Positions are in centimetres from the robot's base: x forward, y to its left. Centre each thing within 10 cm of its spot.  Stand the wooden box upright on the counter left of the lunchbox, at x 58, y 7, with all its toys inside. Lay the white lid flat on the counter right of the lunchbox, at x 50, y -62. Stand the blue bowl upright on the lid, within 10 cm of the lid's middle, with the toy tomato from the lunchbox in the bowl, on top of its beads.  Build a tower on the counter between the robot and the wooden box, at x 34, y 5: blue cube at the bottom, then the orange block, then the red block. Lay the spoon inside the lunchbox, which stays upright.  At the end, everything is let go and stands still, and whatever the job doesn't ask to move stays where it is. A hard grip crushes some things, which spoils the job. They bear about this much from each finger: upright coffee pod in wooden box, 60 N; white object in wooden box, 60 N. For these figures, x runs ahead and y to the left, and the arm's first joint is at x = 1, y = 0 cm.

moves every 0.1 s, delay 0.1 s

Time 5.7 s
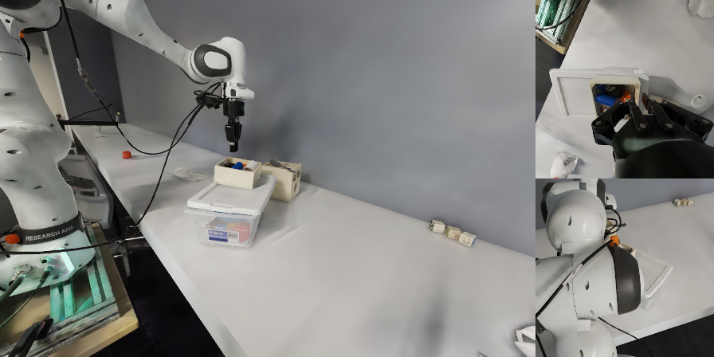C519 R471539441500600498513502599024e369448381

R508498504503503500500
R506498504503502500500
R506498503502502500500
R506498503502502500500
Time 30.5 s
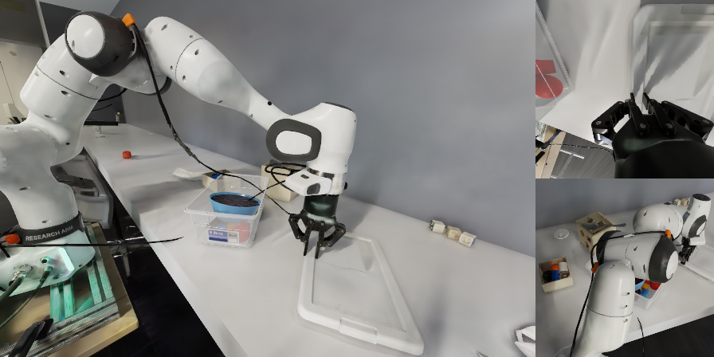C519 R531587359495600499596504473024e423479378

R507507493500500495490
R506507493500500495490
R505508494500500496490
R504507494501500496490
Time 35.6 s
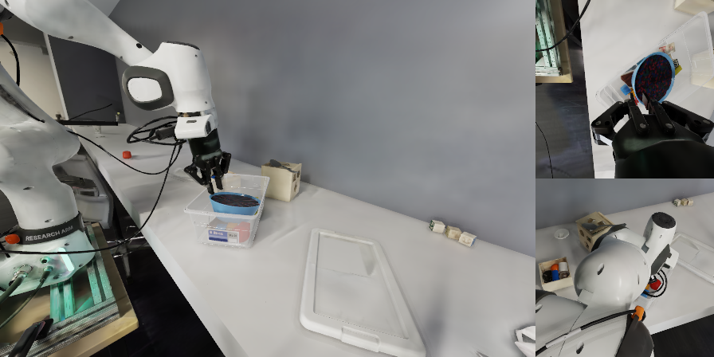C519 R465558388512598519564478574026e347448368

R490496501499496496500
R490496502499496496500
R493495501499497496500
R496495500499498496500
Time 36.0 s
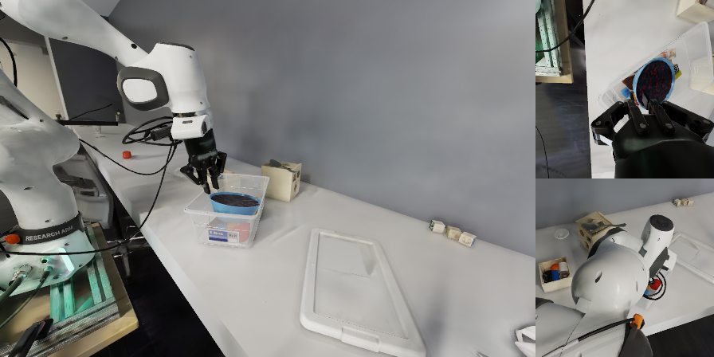C519 R462558389512597519561478576026e344449367

R499495498499499496500
R500495498498499497500
R501496498498500497500
R501496498498500497500
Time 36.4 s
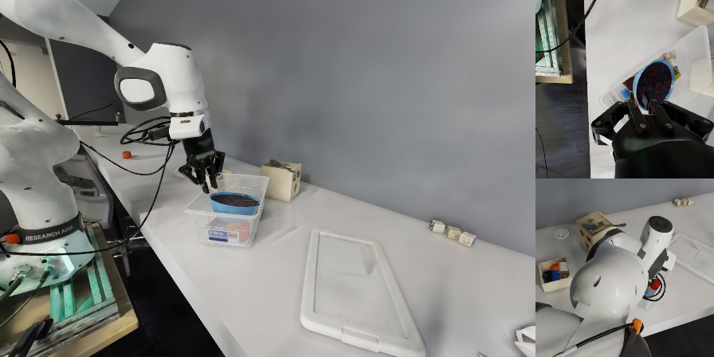C519 R461558390512597520560477576026e343449367

R500496498
R499497499
R499498500
hold
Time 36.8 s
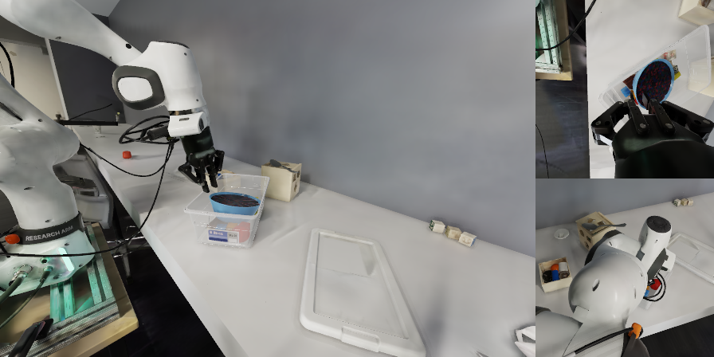C519 R461557389514597518559477577026e341449366

hold
hold
hold
hold
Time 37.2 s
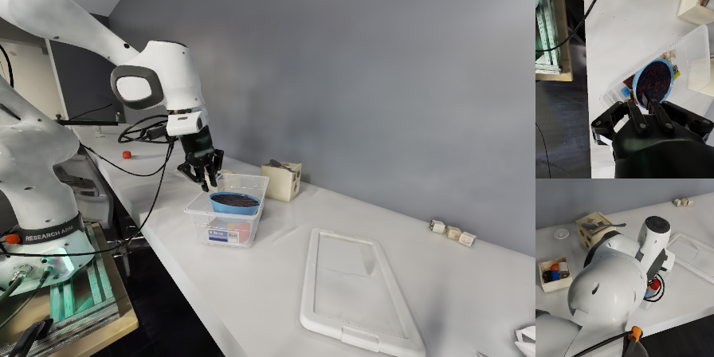C519 R461557389515597518560477577026e341449366

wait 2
R505513503
R507523505
R509530506
R508526505
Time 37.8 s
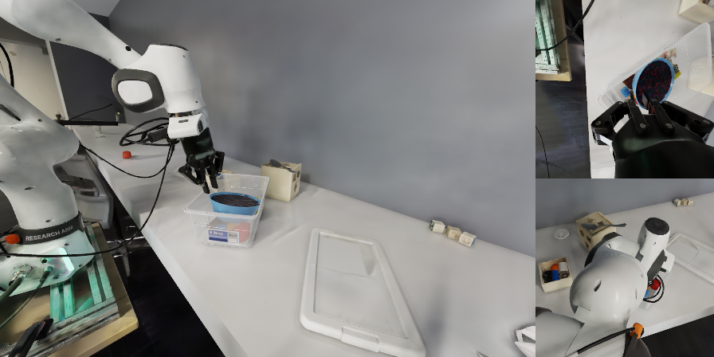C519 R462559390516597518560476577026e342449366

R507523505
R507519505
R506517506
R505516505
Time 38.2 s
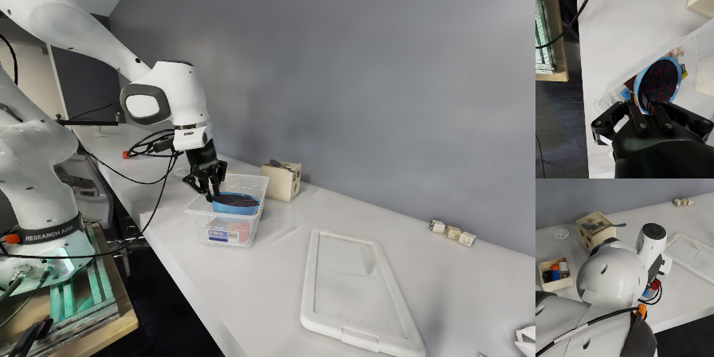C519 R463566391515597516560478577026e348448367

R504514505
R503513504
R503513504
R503513504
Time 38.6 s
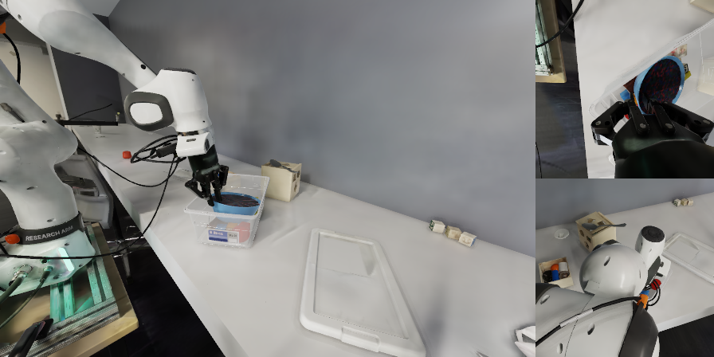C519 R464569392515597516561478576026e352448368

R503511503
R503508502
R502505502
R502503502502498500500
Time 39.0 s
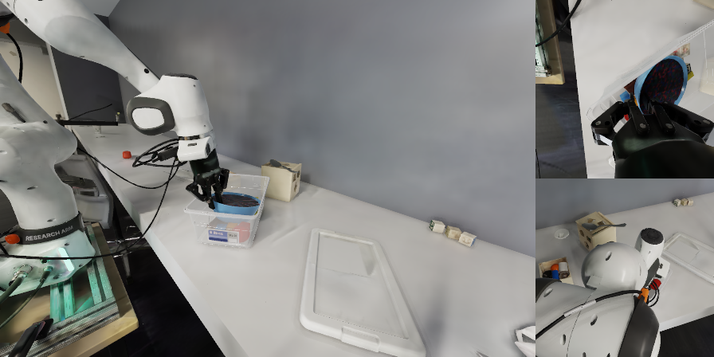C519 R464572392515598516561478576026e354448368

R502502502502498500500
R502502501502498500474
R502502500501499500474
R502501500500499500477
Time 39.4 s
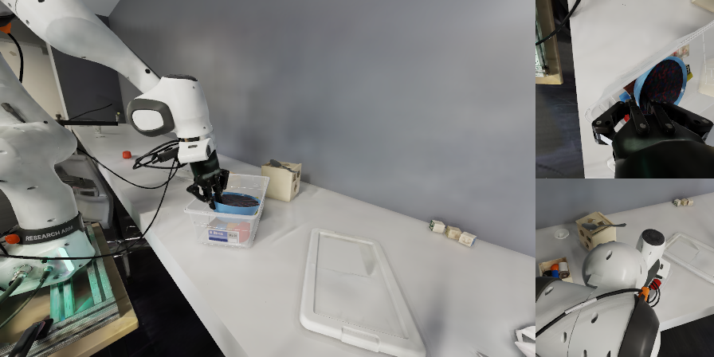C519 R464572392515597518560477577018e355448369

R502500500500500500487
hold
hold
hold
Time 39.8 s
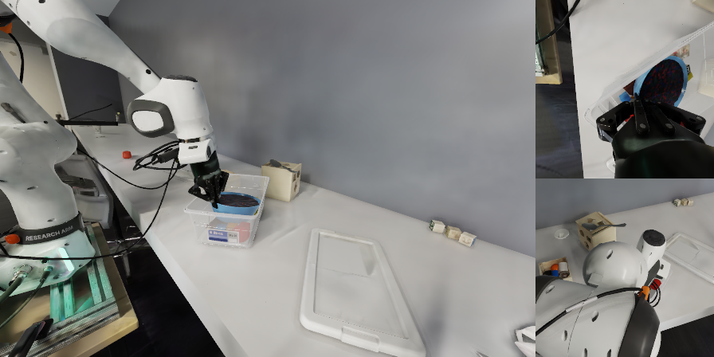C519 R465572392515597518560476577004e355447369

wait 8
R500490500
R501480501
R502470501
R502461500
R500442499
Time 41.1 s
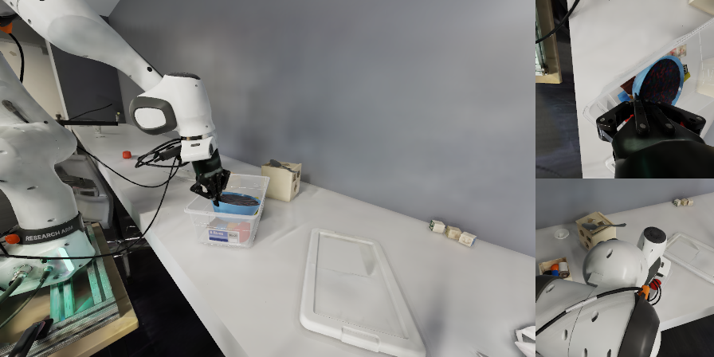C519 R466570393514597519559476577004e354448368

R498426497
R500415493
R503411488499503498496
R514433479499505498496
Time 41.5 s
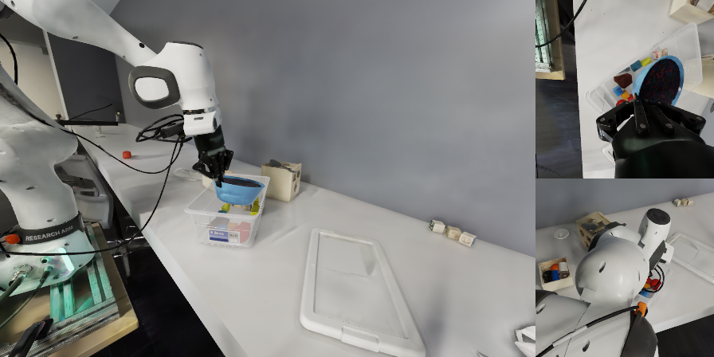C519 R468553394514597521559475577004e348448367

R523456472499507498496
R530477467499508499496
R524491472499506500496
R528497472499506500496
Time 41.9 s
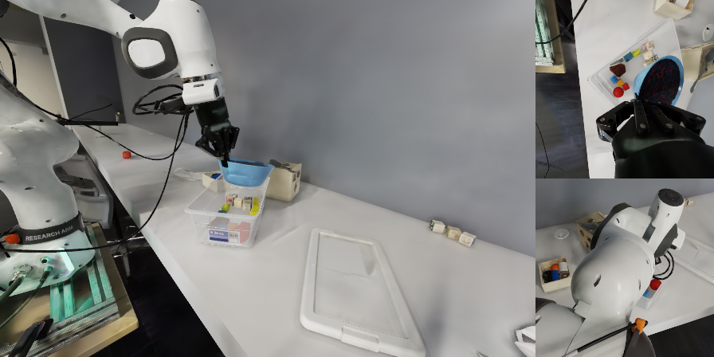C519 R475539387519596521562472573004e346448366

R532498473500506499496
R539497470500506498496
R534495475500505498496
R537495475501505497496
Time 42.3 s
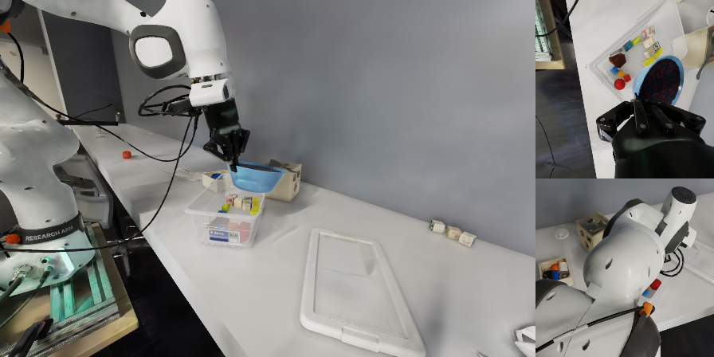C519 R482540380519596520566472570004e353448367

R540495475501505496496
R544495472502506496496
R536495476501505496496
R538495475501505496496
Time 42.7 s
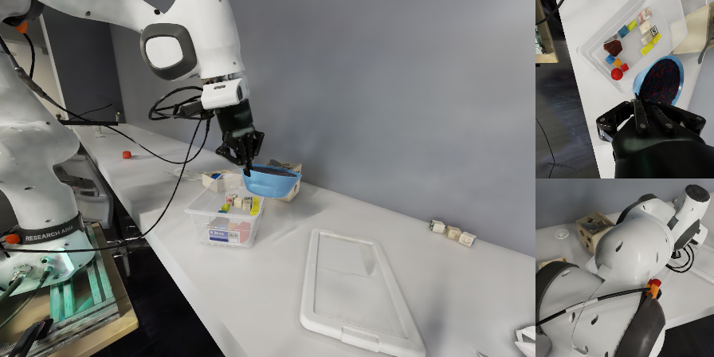C519 R491540373522595521569470566004e361448368

R540495474501505496496
R544495472502506496496
R536495476501505496496
R538495474501505496496
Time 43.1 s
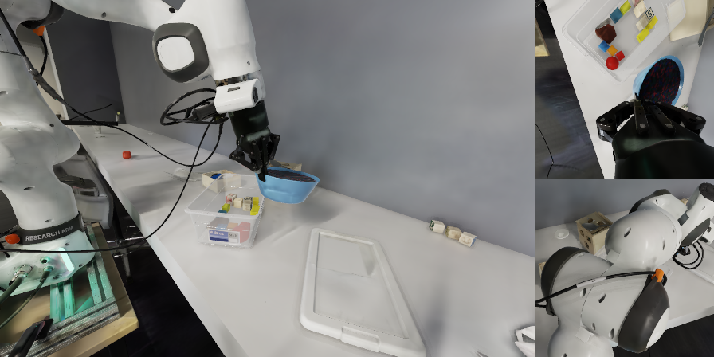C519 R502540366525594521572467561004e371449370

R540495474501505496496
R544494471502506496496
R537494475501505497496
R538495474501505497496
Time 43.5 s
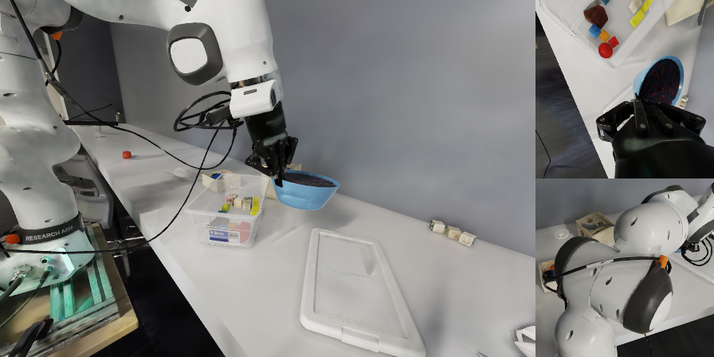C519 R512541359529593521575464556004e380451371

R539495474501505497496
R542494472502506497496
R534494476501505497496
R535498475502504498496
